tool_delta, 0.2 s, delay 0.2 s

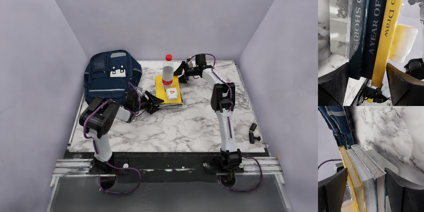R 109 785 672, -88 41 25, 42 91 -4, 64. L 9 781 458, 79 32 52, 25 -95 20, 61. Camera 853, 0 87 49, 100 0 0

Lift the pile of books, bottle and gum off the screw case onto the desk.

R501473487504501499459 L499532488497500504460
